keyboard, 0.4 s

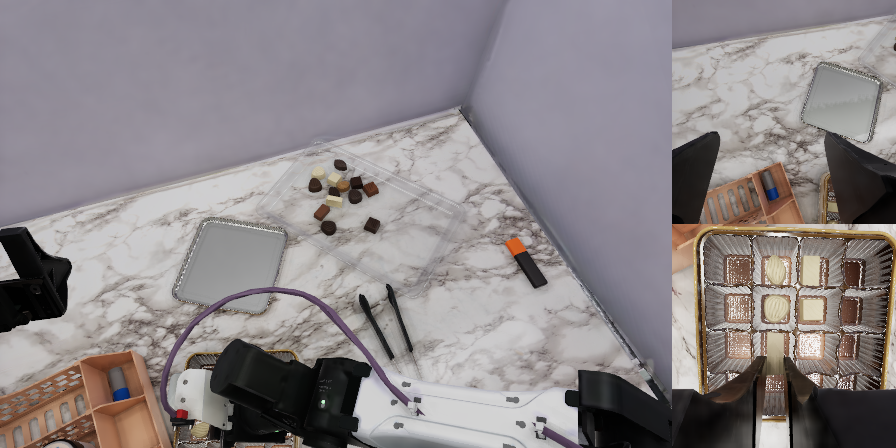R -128 666 86, -67 74 -3, -5 -1 100, 13. L -350 429 208, -13 42 90, 99 -1 15, 87. Camera 765, 0 85 53, 100 0 0

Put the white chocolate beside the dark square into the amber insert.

R> f17 s3 k1 l2 x13
